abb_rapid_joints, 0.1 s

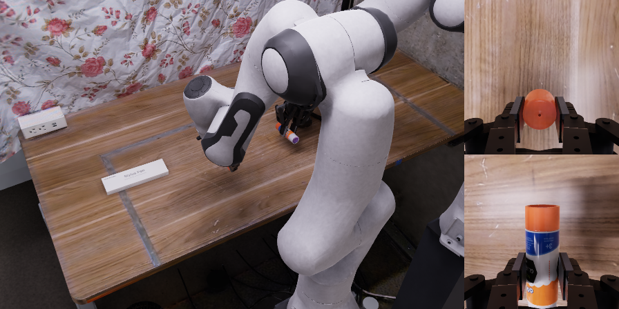R joints 10 23 9 -123 26 143 -44, 515 -16 74, -11 31 -94, -8 -95 -30, 25. L joints 9 1 -8 -149 -39 151 80, 449 228 106, 11 -30 -95, -99 -2 -11, 25. Camera -398 695 1032, 64 -36 -68, -49 -87 -1
T_ROB_R: MoveAbsJ [10.2,22.8,9.2,-123.3,26.1,142.6,-43.8], vmax, fine, tool0;
T_ROB_R: g_MoveTo 25.4;
T_ROB_L: MoveAbsJ [8.8,1.0,-7.9,-149.4,-39.0,151.0,80.2], vmax, fine, tool0;
T_ROB_L: g_MoveTo 25.1;

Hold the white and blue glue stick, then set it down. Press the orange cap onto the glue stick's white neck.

T_ROB_R: MoveAbsJ [9.3,22.7,9.7,-122.5,30.7,139.9,-38.8], vmax, fine, tool0;
T_ROB_R: g_MoveTo 0.0;
T_ROB_L: MoveAbsJ [8.7,-0.1,-8.4,-149.2,-45.3,148.9,84.6], vmax, fine, tool0;
T_ROB_L: g_MoveTo 0.3;
